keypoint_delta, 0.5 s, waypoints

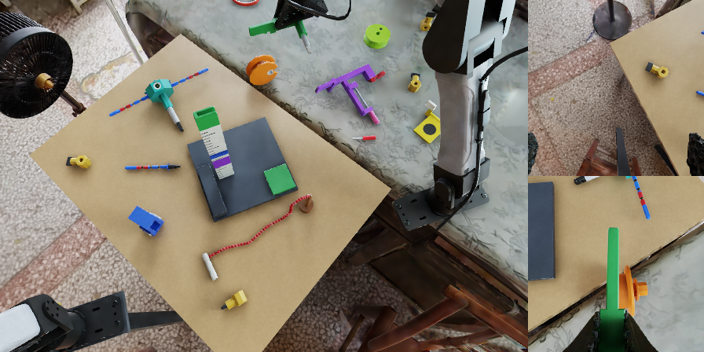R 22 513 547, -63 76 -16, -25 0 97, 14. L -520 401 198, -15 89 43, 94 -1 33, 94. Camera 709, -2 93 37, 100 2 0

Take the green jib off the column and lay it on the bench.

R533528551476483513481481501 L500500500
